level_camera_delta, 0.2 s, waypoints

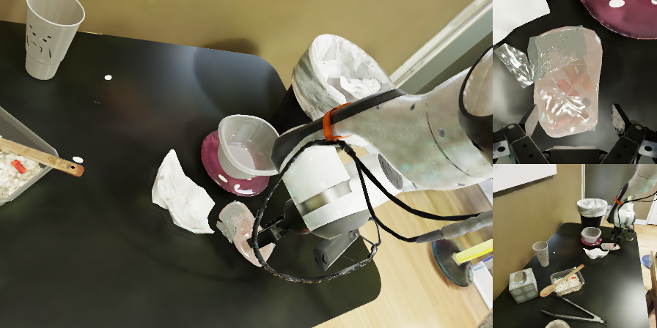R 444 685 430, -8 99 9, 73 0 68, 89. Camera 720, 40 68 61, 86 -51 0

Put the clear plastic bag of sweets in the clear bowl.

R496508493501500501500
